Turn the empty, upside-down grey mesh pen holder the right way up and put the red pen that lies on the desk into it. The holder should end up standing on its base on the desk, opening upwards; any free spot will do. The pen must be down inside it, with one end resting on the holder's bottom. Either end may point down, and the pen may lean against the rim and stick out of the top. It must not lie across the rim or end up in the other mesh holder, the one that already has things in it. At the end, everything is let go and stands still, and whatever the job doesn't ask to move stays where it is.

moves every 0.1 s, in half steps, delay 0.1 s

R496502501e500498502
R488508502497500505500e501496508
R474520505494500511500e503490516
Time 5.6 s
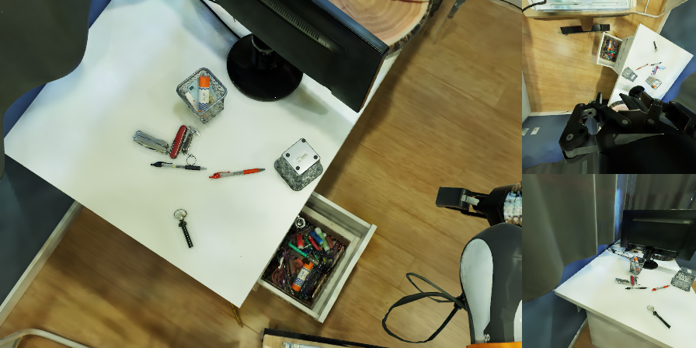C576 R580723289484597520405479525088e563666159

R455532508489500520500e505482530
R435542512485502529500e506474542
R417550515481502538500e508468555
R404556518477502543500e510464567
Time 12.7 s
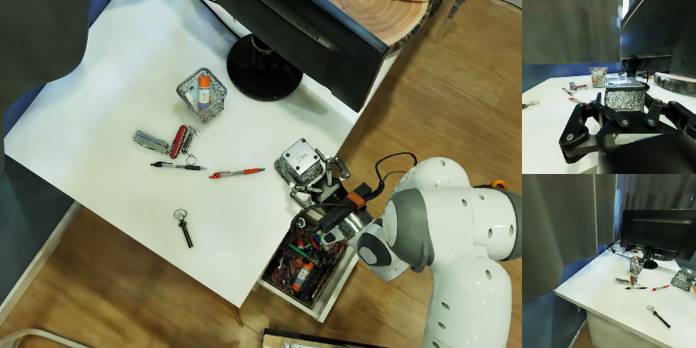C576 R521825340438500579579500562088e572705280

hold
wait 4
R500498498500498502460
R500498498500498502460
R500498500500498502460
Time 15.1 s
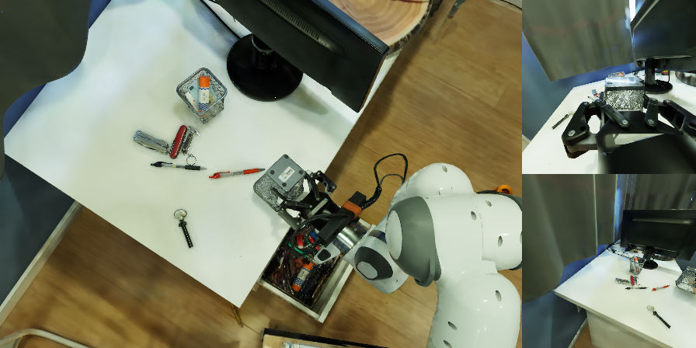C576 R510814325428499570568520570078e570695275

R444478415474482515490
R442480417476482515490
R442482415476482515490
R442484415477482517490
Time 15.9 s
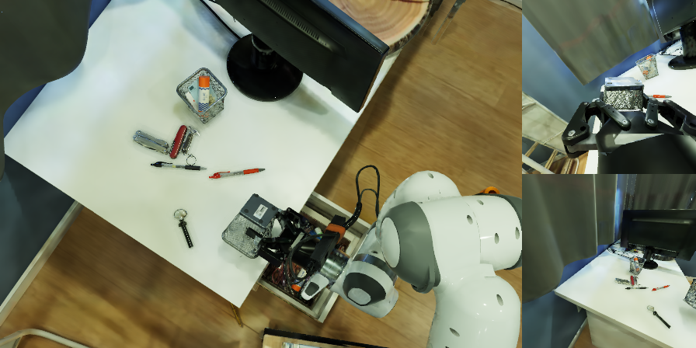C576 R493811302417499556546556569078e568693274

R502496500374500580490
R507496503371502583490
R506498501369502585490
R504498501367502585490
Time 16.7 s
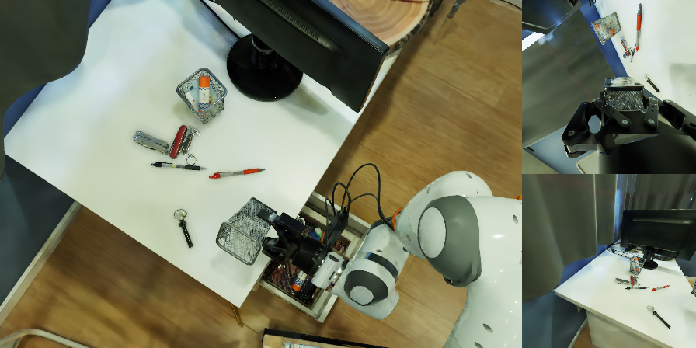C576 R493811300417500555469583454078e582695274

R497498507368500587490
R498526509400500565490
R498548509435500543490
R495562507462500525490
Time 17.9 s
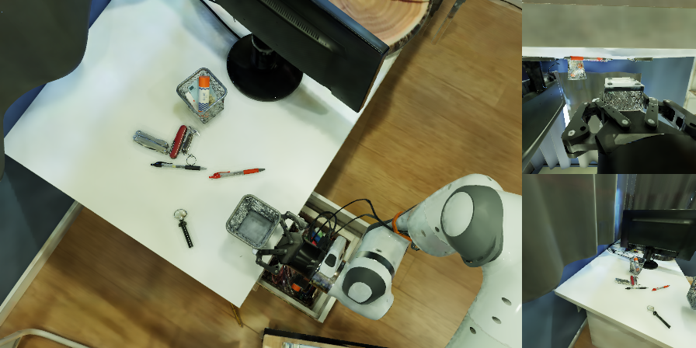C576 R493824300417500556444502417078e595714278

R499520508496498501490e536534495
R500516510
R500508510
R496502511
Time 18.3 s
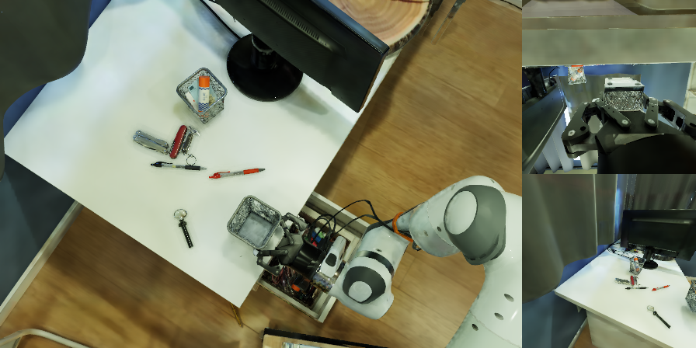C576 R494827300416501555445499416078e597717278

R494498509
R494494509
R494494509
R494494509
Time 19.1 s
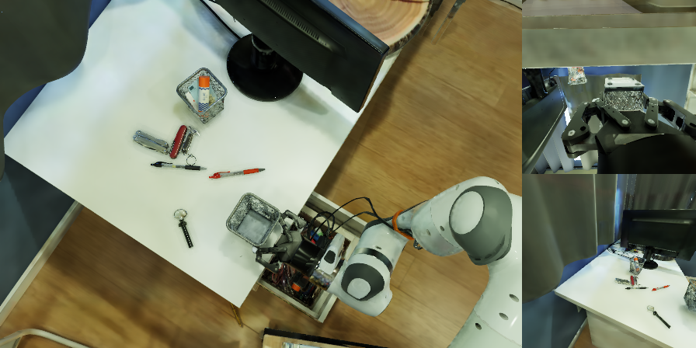C576 R493827301416500555445499416078e599718278

hold
hold
hold
hold
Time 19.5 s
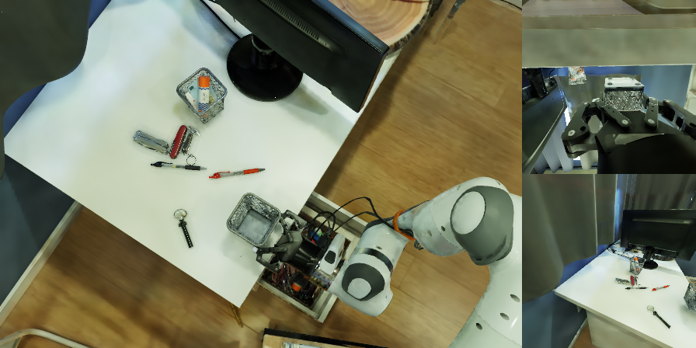C576 R493827301416501555445500416078e599719278

hold
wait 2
R500512500
R500522500
R500532500
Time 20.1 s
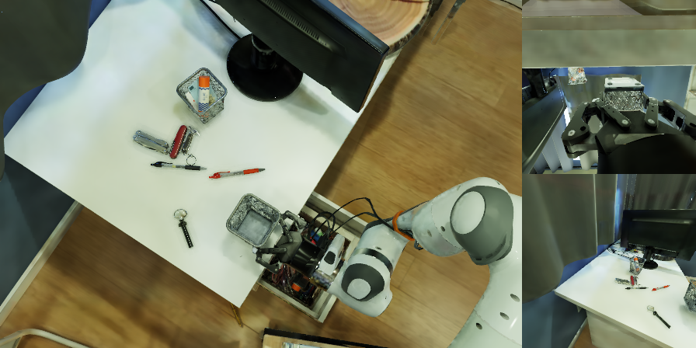C576 R493828301416501555445500416078e599720278

R502536502e511544502
R502538502e513546502
R503532504
R503530506
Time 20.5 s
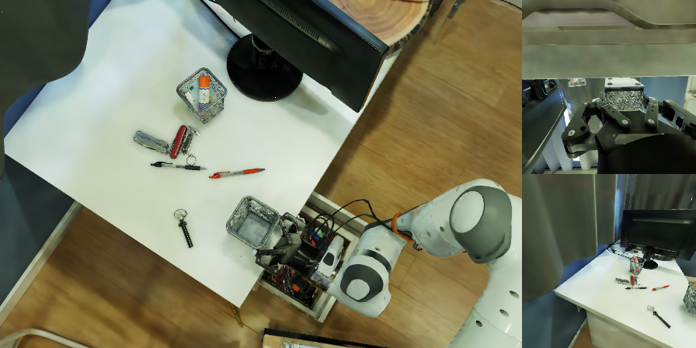C576 R493831300416501555445500416078e600723278

R503528506
R503526504
R503524504e514530497
R502522502e515530495
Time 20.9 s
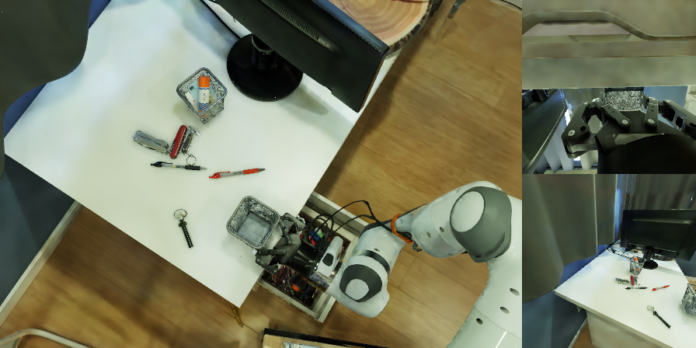C576 R492833301417500555445500417078e601726278

R505518503
R503514506
R501510506
R499508504
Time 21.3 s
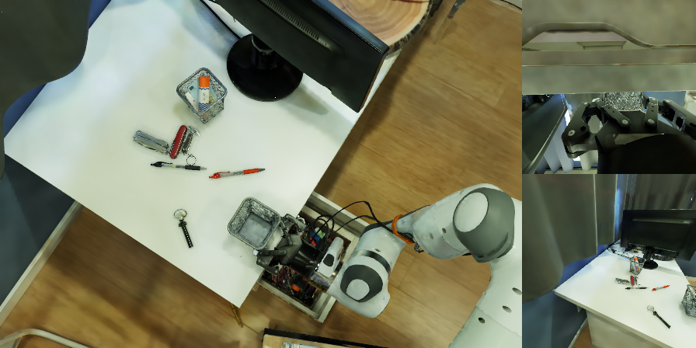C576 R493835300417501555445500417078e603728278

R497506505
R499506504
R499504504
hold
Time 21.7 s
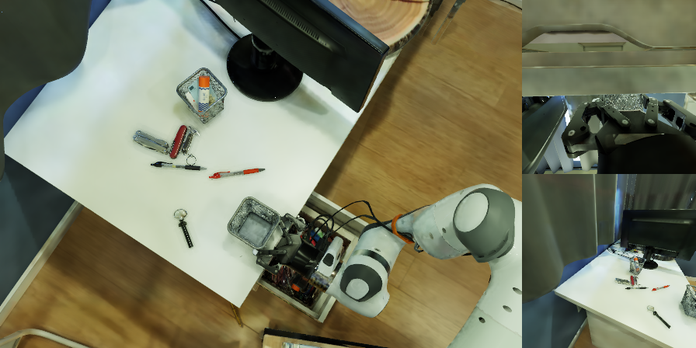C576 R493835301417501555445500417078e603729278

hold
hold
hold
hold
R502502498498500500514
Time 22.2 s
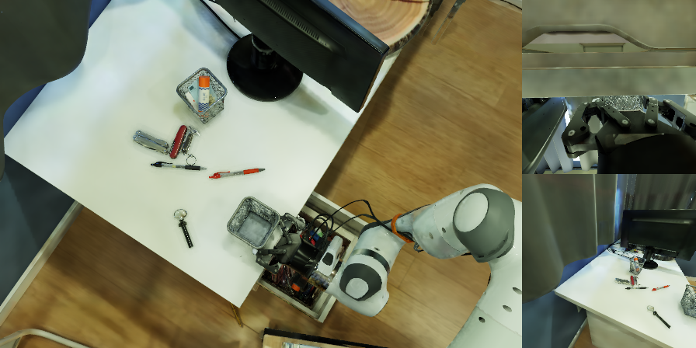C576 R493836301416500555445501416078e603729278

R502502498498500500511
R502502498498500500511
R502500500498500500506
hold
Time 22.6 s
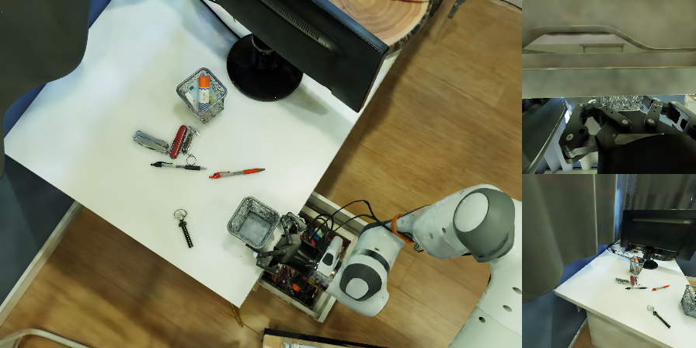C576 R493836301417501555445500417089e603729278

hold
hold
hold
hold
hold
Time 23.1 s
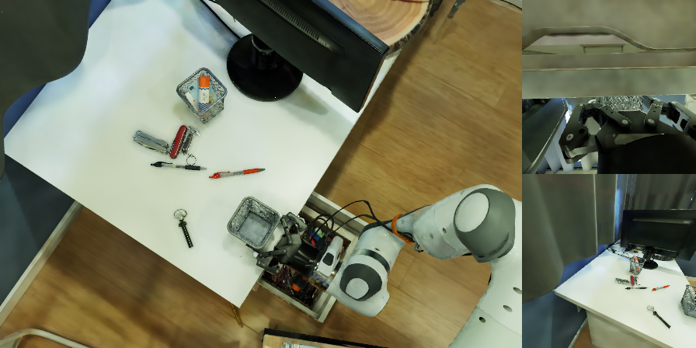C576 R493836301417501555445500417089e603730277

hold
R525500483
R549500467
R565500457
R582494450
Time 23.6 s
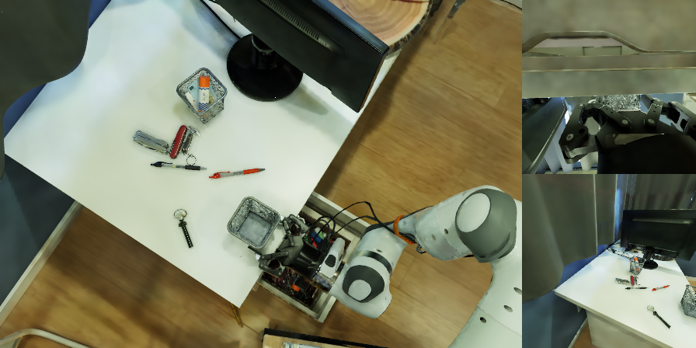C576 R495837299416501554446500416089e605729277

R590486449
R570480461e542480474
R554466472505504503500e533470478
R537454481505504503500
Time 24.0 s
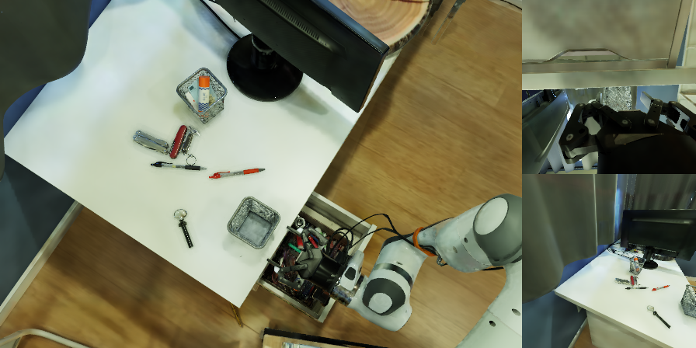C576 R506838292416502554446499416089e611728273

R524424487499502494500
R515396491493500483500
R509370496487500474500
R508360497484498466500
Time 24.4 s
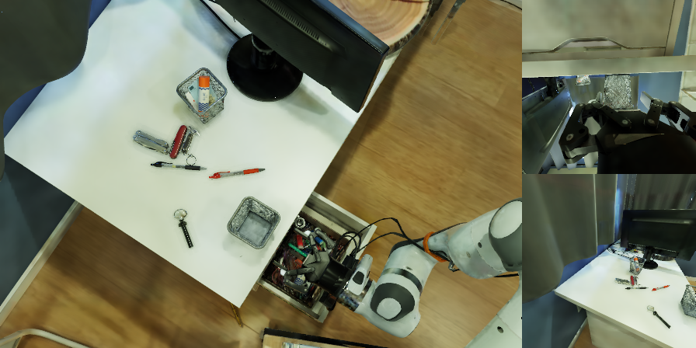C576 R509831290417504556444498417089e614719269

R510356490481496463500e416226399
R516358485479496461500e387220362
R521398482522488443500
R529442480568478426500
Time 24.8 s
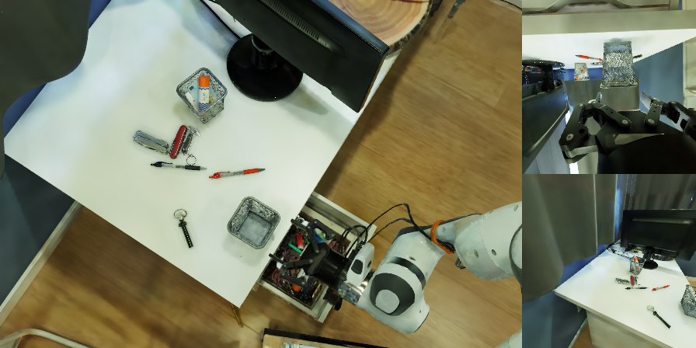C576 R507811292418519554445500416089e607691260

R527478483602470414500
R517492493620464413500
R506494501628462413500
R503490508633460417500
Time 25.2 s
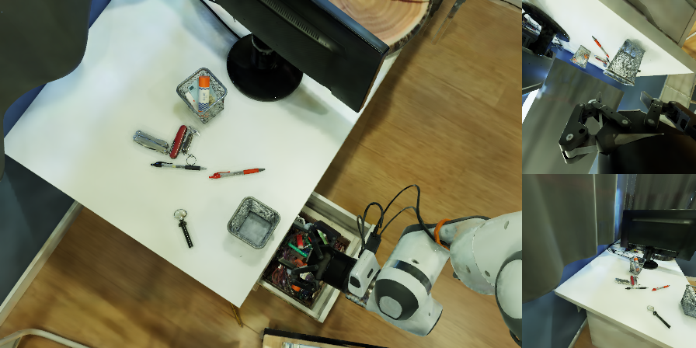C576 R510807289419529551471555422089e596674252

R502488510635460416500
R502486512637460416500
R500484512637460416500
R500484512639458415500
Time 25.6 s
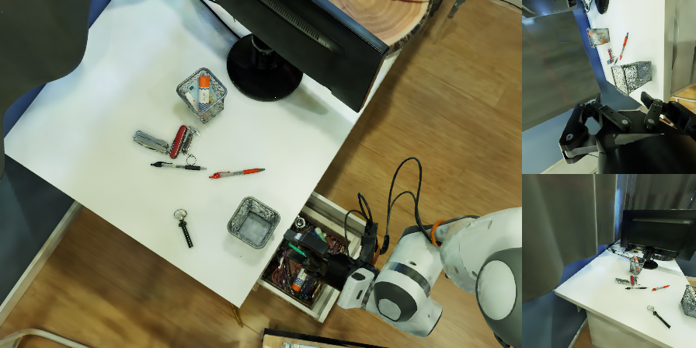C576 R510808288419529551516594471089e590673253

R500482512639458415500
R500482512639458415500
R496480531608460433460
R491480549576460451460
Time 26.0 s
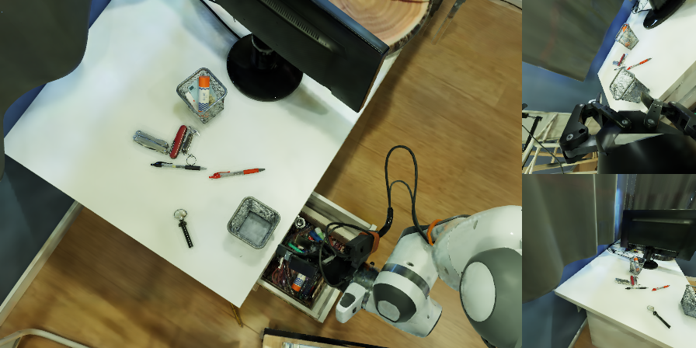C576 R510808288419530550554571545086e585671253

R486476568550460462460
R484480576535458467466
R480482579529456468475
R477484575525456469485
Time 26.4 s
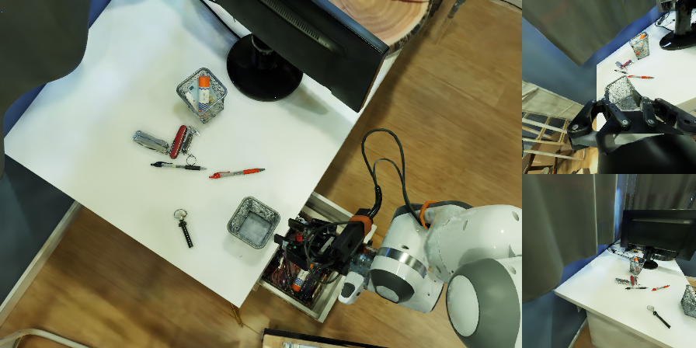C576 R509807297415535540553549569048e580668251

R477488571521458472494
R477490571519460472500
R474494570517460472500
R475496572515460473500
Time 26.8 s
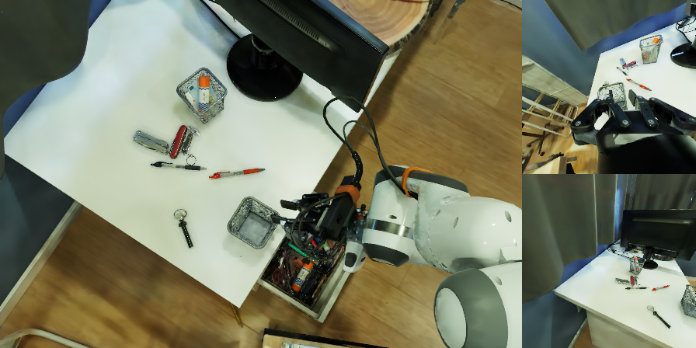C576 R507806306414543527544535583042e576667249

R475498572516460475500
R473500572516460475500
R472514570516460475500
R472528570516462475500
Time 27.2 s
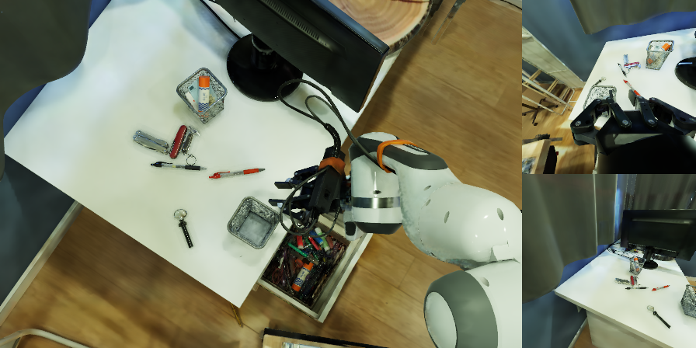C576 R505805315417554514529521593042e573668250

R470546571514462475500
R470562571514462475500
R470576569512464477500
R471580562511468482500
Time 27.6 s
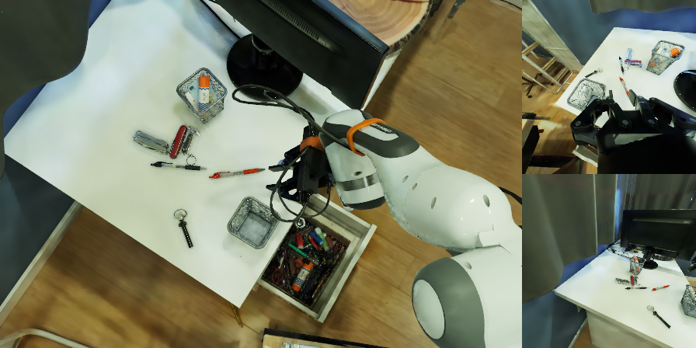C576 R504809325424565503512509599042e571672256

R473578552507472484500
R478558537504482491500
R481550530503486493500
R482542526503486493500
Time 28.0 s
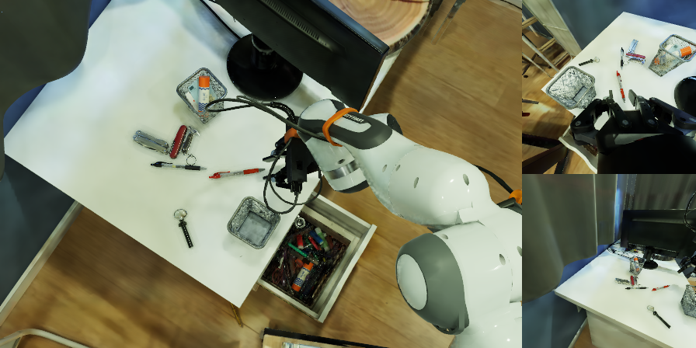C576 R502817331430571497499503600042e568679264

R484538523503486493500
R483536519501488494500
R483534515501490494500
R484532513499492494500
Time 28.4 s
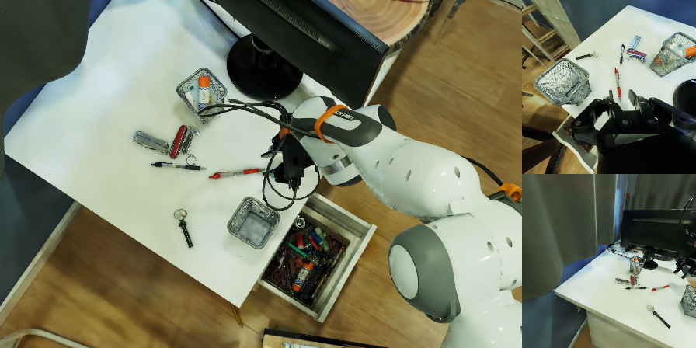C576 R501821335433574495493500600042e567682267

R486532513499492494500
R486530511499492494500
R488528510499494496500
R487524506
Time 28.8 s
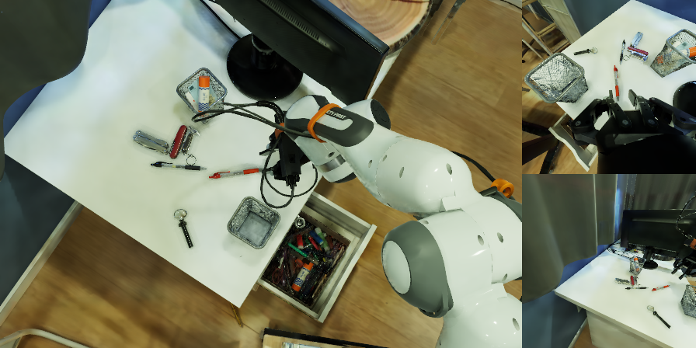C576 R500823337435576494489499599042e565685268

R488520502e479516510
R489518498e479512508
R489514496
R487512496
